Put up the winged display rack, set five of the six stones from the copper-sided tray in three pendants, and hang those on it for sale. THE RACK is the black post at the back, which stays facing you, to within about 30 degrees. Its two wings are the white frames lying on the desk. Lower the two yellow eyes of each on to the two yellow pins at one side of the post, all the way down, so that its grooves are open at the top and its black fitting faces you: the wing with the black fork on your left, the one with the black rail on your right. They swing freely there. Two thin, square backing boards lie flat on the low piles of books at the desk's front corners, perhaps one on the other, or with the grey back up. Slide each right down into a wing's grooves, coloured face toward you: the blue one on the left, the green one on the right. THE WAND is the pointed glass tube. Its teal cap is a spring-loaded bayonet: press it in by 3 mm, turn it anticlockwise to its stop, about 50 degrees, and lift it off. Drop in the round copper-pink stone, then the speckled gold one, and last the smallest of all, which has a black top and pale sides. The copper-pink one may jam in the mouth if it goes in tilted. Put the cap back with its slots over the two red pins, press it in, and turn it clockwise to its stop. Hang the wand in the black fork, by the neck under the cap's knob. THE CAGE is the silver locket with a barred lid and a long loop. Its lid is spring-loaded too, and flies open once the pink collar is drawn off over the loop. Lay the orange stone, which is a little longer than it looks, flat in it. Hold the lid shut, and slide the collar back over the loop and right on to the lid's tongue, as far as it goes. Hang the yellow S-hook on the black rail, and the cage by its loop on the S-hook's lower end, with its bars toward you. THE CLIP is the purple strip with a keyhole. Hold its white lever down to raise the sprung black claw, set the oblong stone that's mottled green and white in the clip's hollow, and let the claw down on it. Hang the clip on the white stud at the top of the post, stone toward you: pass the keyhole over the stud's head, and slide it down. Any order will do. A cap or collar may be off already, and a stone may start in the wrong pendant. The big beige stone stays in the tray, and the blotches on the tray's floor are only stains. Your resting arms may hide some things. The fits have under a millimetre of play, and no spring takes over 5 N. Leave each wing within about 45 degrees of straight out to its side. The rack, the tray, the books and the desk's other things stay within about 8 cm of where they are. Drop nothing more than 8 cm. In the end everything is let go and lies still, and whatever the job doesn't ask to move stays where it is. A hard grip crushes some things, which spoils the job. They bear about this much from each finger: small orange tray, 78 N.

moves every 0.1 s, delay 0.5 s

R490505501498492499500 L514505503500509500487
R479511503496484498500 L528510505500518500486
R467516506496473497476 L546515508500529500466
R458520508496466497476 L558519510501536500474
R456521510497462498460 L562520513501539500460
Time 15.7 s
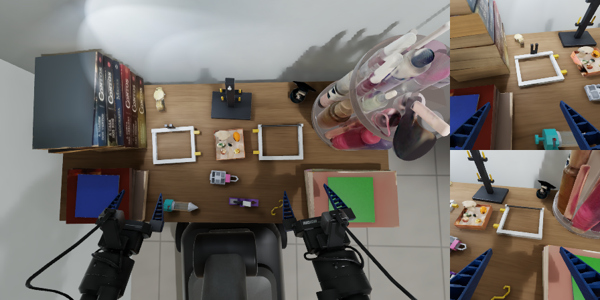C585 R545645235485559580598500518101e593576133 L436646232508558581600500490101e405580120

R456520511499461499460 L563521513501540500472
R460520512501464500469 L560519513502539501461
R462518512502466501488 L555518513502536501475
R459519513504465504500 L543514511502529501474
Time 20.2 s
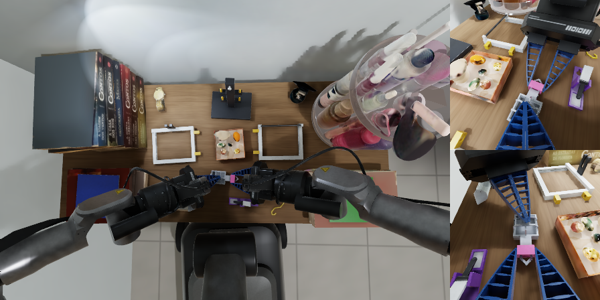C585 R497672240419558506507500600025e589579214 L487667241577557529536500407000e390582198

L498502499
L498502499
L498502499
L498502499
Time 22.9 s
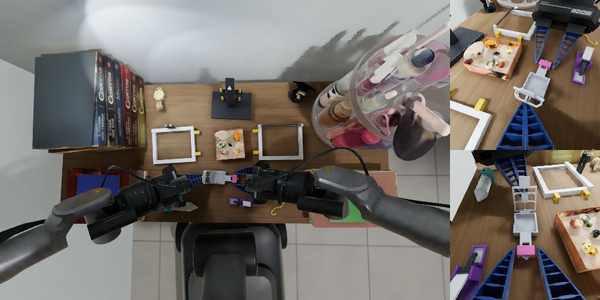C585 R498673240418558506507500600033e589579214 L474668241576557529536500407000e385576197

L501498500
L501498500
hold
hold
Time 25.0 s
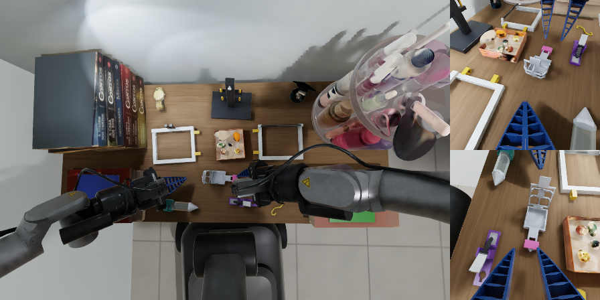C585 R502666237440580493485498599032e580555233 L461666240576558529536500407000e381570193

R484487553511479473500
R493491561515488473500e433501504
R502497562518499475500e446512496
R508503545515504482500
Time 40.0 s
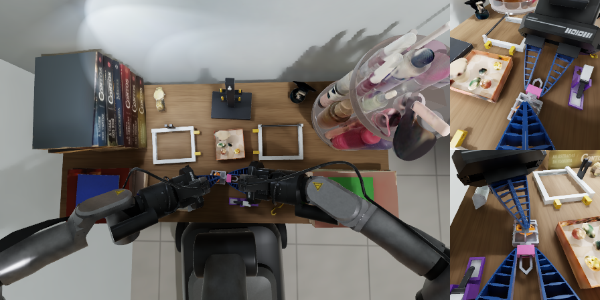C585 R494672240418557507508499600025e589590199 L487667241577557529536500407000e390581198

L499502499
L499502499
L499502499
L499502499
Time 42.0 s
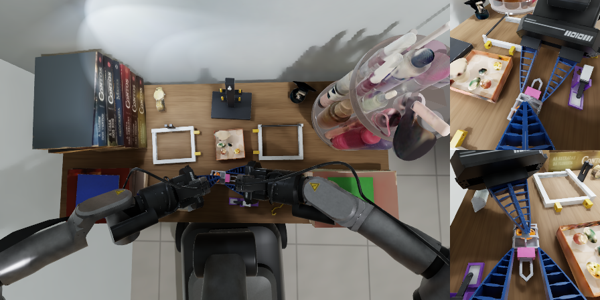C585 R492672240418556507508499600035e589591200 L487667241577557529536500407000e390581198

L499502499
L499501499
L499502499
L499502499
L499502499
L499502499
R506496500 L499492500500501501500
R511492499 L499483500
R517483496 L497485521500507504514
R519474492 L496492540499512506509
R520468482500500501475 L494495557501516509513
R518466472500499502475 L495498556500518510506
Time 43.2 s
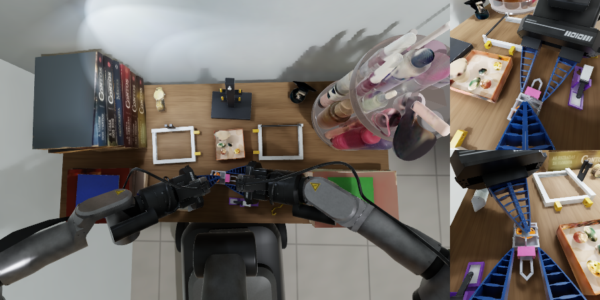C585 R492672240418556507508500600035e589590199 L487667241577557529535500406000e391580200

R520485462499498502477 L495498547501515508508
R522504459499499502489 L497498535502511506505e532495518
R517518468 L500499516500505503500e513503505
R510521481499500501500 L503496507
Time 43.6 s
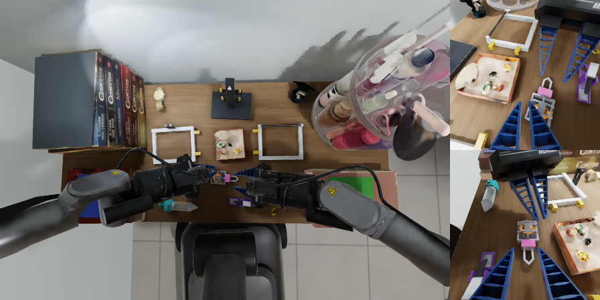C585 R499664238417556507508499600029e596585196 L484665249575563519525499403011e395570213

R503512494 L504496500
R500504498 L503497499
L503497499
L503497499
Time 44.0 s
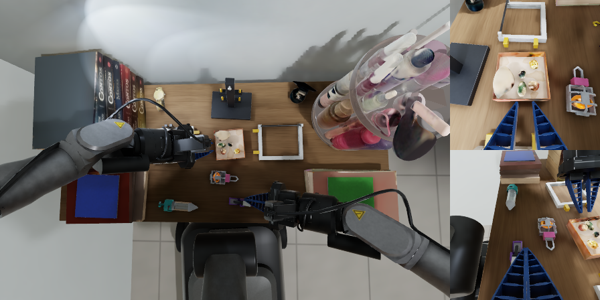C585 R507660224416554505506500600000e604579187 L481666265570571506508500400020e411562228

L502498500
hold
hold
hold
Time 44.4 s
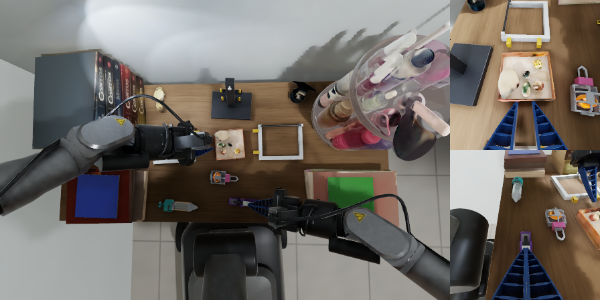C585 R509664221415553505506500600000e604582182 L482665266570572506507501400020e412562228

R501503500
R501505500
R502506500
R501505500
R502505500
R502505499
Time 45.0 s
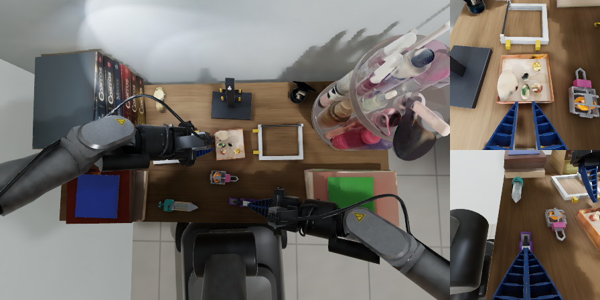C585 R509664221415553505506500600000e603582182 L482665266570571505507500400020e412562228

R502506499
R501506499
R501505500
R501505500
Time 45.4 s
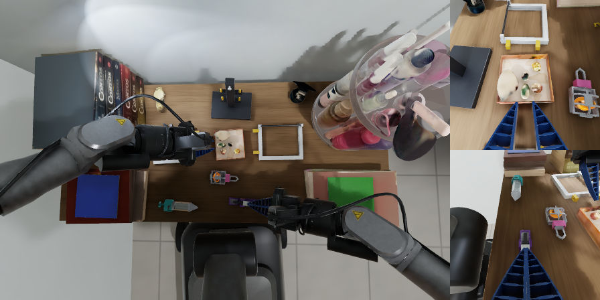C585 R509665221415553505506500600000e603583182 L482665266570571505507500400020e412562228

R501505499
R500506499
R500506500
R500505500
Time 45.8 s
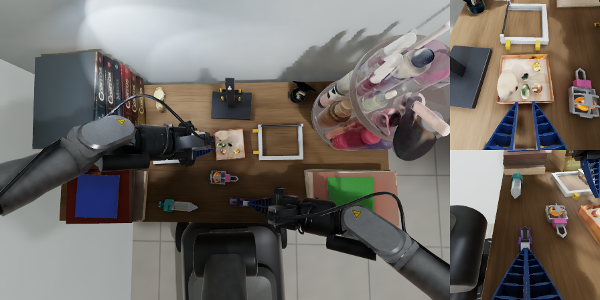C585 R509667221415553505506500600000e602584182 L482665266570571505507500400020e412562228

R501503499
R501502499
hold
hold
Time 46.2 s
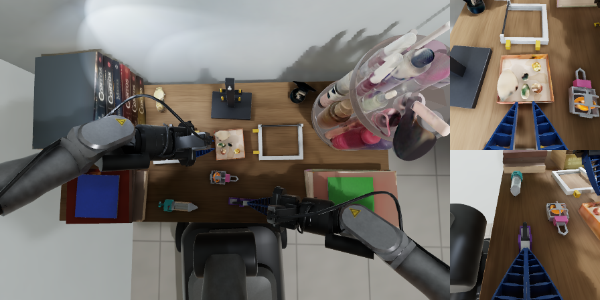C585 R509669221415553505506500600000e601585182 L482665266570571505507500400020e412562228

L505505500
L511511501
L515514499
L515514499
L510509499500501500500e505516495
L505505499e499513494
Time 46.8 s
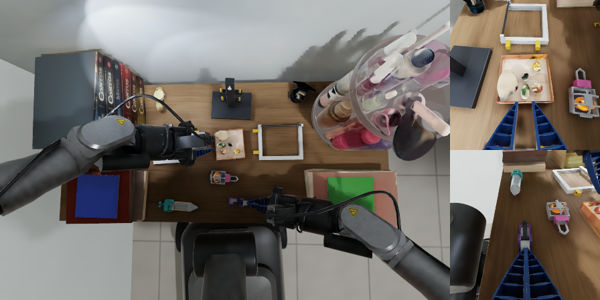C585 R509670221415553505506500600000e600586181 L483665266570571505507500400020e412563228

L502502501
hold
L500501500500500500494
L501501499500500500494
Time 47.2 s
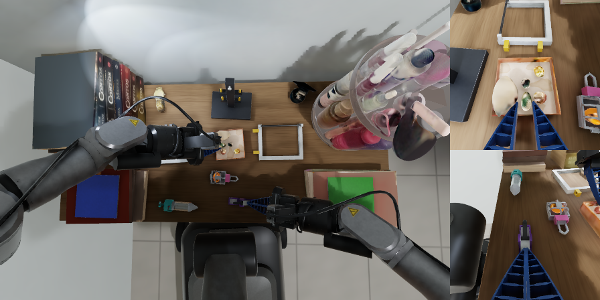C585 R509670221415553505506500600000e600586181 L488670266570571505506500400020e417567229

L501501499500500500490
L500501499500500500491
L500500500500500500493
L500500500500500500494
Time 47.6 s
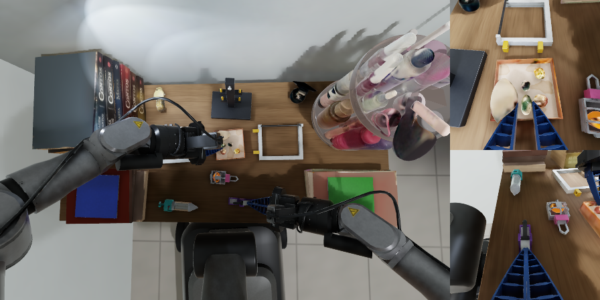C585 R509670221415553505506500600000e600586181 L488670267570571505506501400019e416570227

L500500500500500500495
L496493499500500500495
L492485499500500500504
L492475497
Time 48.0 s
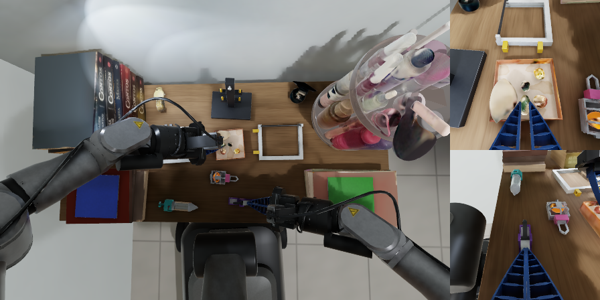C585 R509670221415553505506500600000e600586181 L489671266570571505506501400010e416570227

L495469493
L501468474503499496500e463481487
L505469459506498492500e453492475
L509476445506496490500
L509480442507495492500
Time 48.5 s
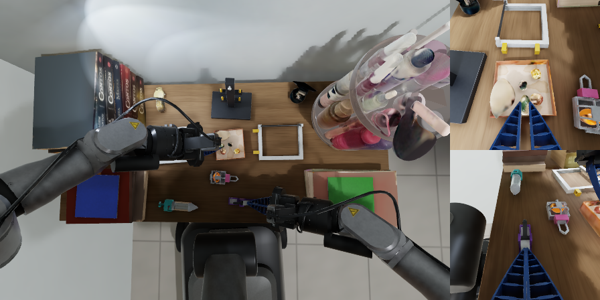C585 R509670221415553505506500600000e600586181 L487667265570571504506500400010e412567227

L506494438504495497500
L505504438502496501500
L503523447495503506500
L501537456489510510500
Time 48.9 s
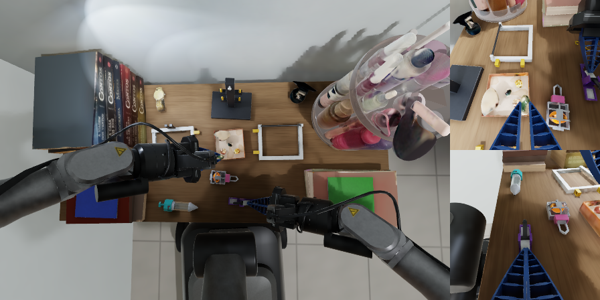C585 R509670221415553505506500600000e600586181 L489655253575566511509506401010e399561221

L504536481492510508500
L508530495494508504500
L511521500497504502500
L514514500
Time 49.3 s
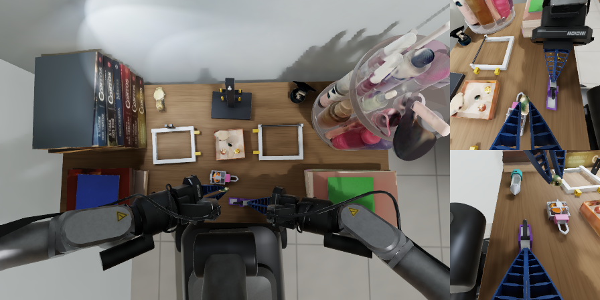C585 R509670221415553505506500600000e600586181 L492654229575563517514511402010e391565212

L509507499
L502502500
hold
hold
